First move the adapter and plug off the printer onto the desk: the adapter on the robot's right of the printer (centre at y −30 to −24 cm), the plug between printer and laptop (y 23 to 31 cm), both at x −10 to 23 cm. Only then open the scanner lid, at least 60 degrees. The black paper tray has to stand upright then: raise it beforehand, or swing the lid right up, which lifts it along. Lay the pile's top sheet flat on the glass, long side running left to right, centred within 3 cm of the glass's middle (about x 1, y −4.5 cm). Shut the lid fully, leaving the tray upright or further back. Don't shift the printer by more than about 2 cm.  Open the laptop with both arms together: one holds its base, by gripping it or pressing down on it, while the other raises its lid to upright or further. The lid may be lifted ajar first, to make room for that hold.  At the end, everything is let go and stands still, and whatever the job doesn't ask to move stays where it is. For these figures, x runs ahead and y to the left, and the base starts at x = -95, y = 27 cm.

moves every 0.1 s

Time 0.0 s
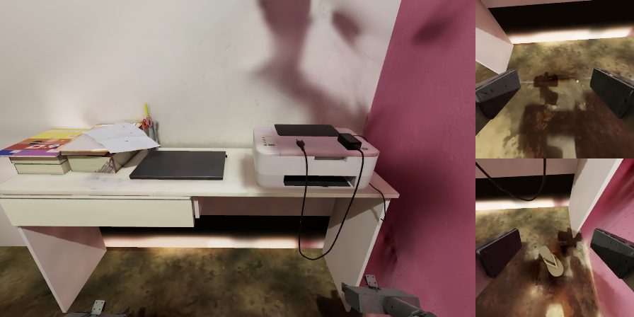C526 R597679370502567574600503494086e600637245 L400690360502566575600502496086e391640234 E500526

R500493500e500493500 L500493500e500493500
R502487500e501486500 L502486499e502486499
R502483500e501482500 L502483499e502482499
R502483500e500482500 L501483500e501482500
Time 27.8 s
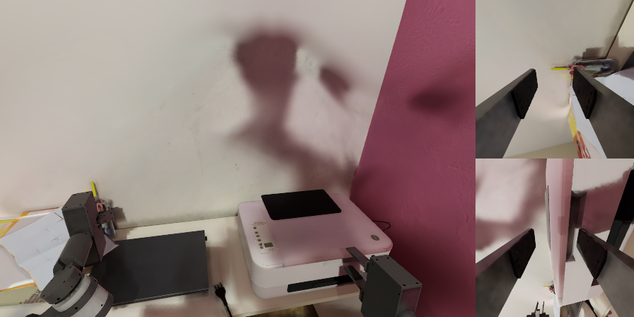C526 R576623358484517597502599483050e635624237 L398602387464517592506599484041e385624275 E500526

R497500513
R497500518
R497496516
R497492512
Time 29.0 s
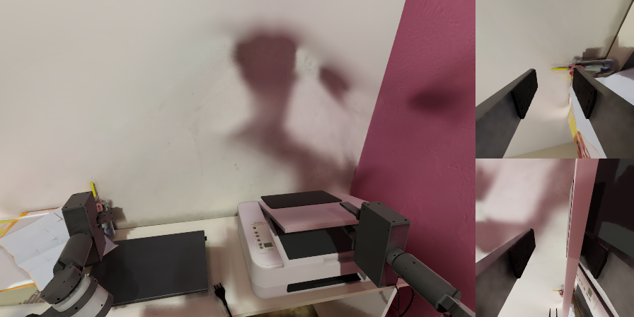C526 R573598373484516597503599484051e632619261 L398602387464517592506599484041e385624275 E500526

R495454527503500501500e483488536
R494456530503500501500e481487536
R491459533503499501500
R492463537503500501500
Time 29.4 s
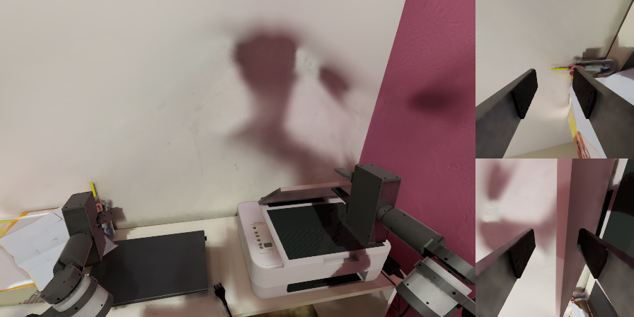C526 R570577388484511598502599490051e624611279 L398602387464517592506599484041e385624275 E500526

R492467540504500501500
R491471543504500501500
R491476545504500501500e473485523
R490479546504499501500e470486521
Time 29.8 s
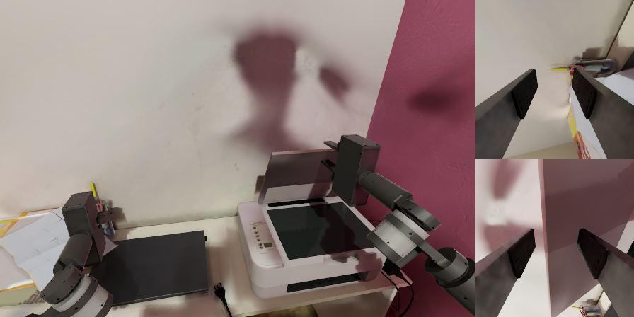C526 R567566408484505599501600495051e615603290 L398602387464517592506599484041e385624275 E500526

R489483548505499501500
R489489549505500501500
R490492542504500500500
R492495535504500500500
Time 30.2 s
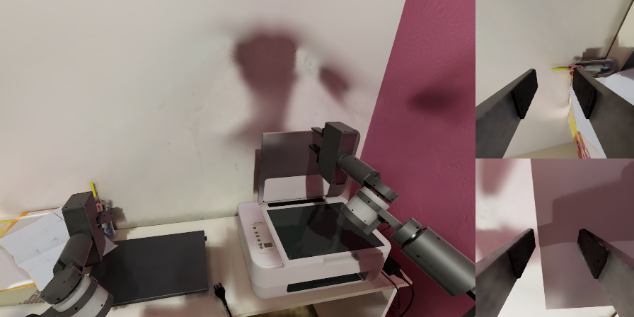C526 R564563426484499599500600501051e605596297 L398602387464517592506599484041e385624275 E500526

R494496524503499501500e475492507
R496498514e482495504
R498499506
hold
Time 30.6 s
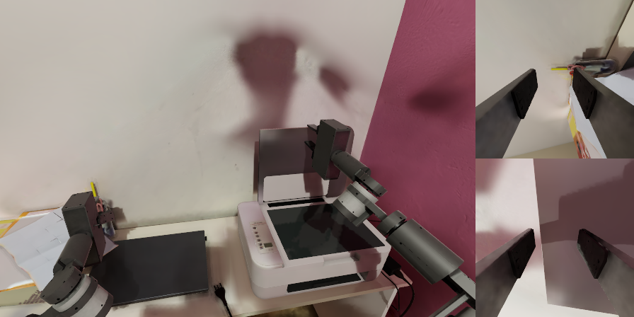C526 R563563434483497599499600503051e598593299 L398602387464517592506599484041e385624275 E500526

hold
hold
R502500491 L496501490500495500500
R504501481 L491502480500490500500
R506504464 L486505465500482500500
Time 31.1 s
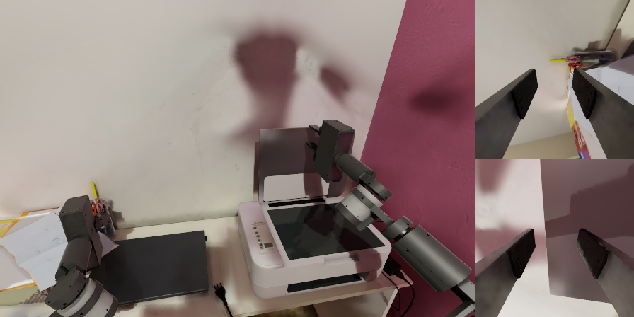C526 R563562427483496598498600504051e601598296 L394603381453517587508599485041e390625274 E500526

R509509450 L482507452500475500500
R505516447499499497500 L496511458500473499507
R502525448498498495500e515535468 L512514468500472499507
R498532451497496494500e511533466 L527520481500473500513
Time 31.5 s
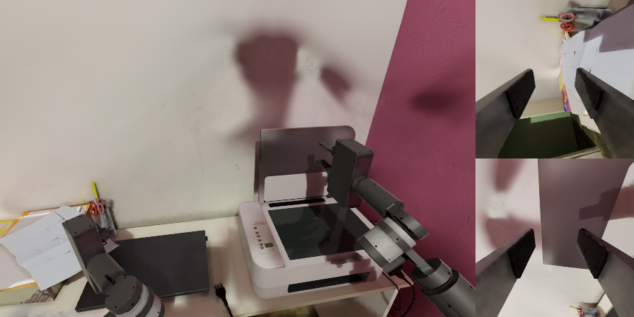C526 R565570405481499598504600502051e610612284 L395610365423517561514599489052e410625277 E500526

R496538456496496493500 L538526493499475500511
R494539456496496493500 L524530499499483501506e535472524
R494539457496496492500 L507533503499492501500e509483517
R493538456496496492500 L496532504500497500500
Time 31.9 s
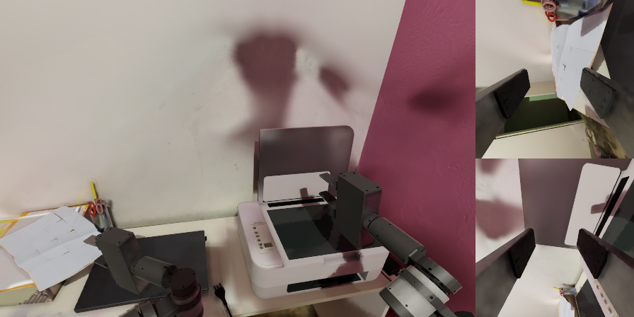C526 R562586385475507596515599497051e617622270 L403623364411517543516599493061e425617284 E500526

R494540457496496492500 L493530504
R492542458497495491500 L494522503
R489540459498494490500e508513460 L495515501e492497506
R486543461498493487500e506511462 L498507501e491496509
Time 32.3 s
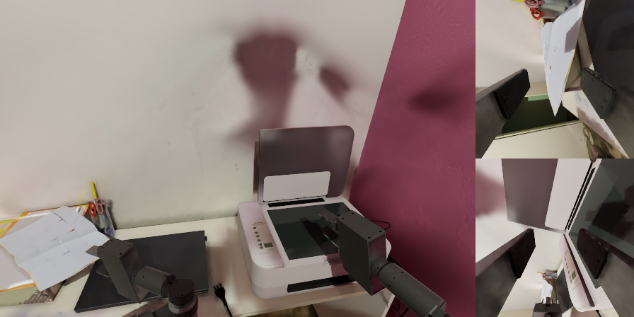C526 R557603367469515594531595495051e622627254 L401632365411518543517598493061e423617284 E500526

R482542463499492486500
R478542466500491484500
R476544468501490482500
R474542470503489481500
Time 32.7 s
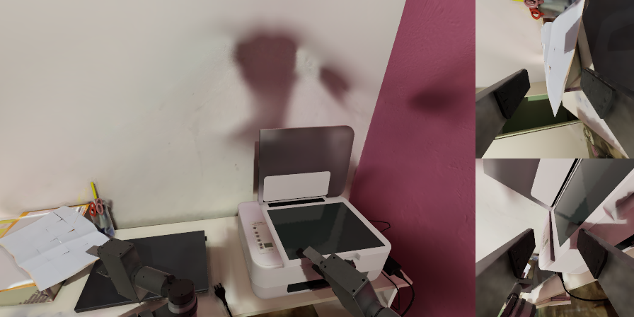C526 R549619355461522590551586501051e625628243 L401632365411518543516598493061e422617285 E500526

R473542470503489481500 Le494495507
R472542470502489481500 Le493495508
R472541472503488481500
R480529479502491486500e495503493
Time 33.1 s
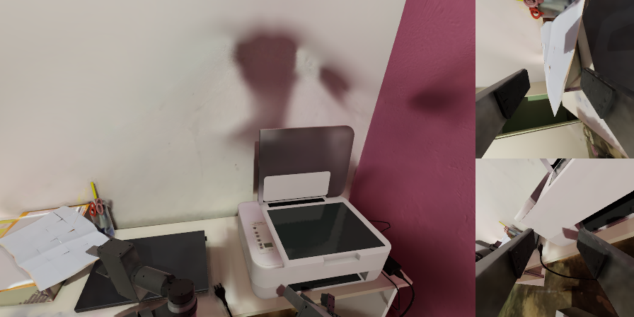C526 R536637342454531583572567515051e626628240 L401632365411518542516598493061e421616287 E500526

R488518487501495491500e493504494
R493509493500498496500
R499502498
hold
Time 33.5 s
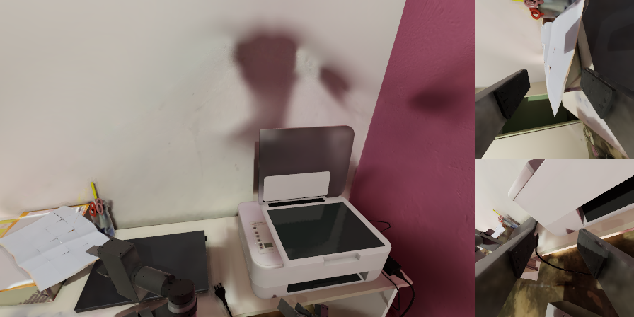C526 R533643339453535581577561519051e625629239 L401632365411518543516598493061e420615287 E500526

hold
hold
L495500503
L490501506500499500500
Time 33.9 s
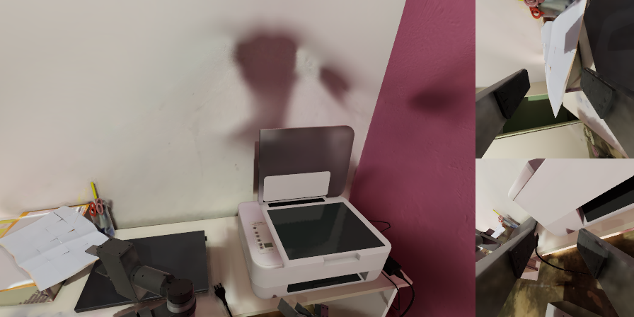C526 R533643339453535581577561519051e625629239 L400632366411518542516598493061e419615288 E500526

L484502508
L480503509
L480504509
L482503508e488496506
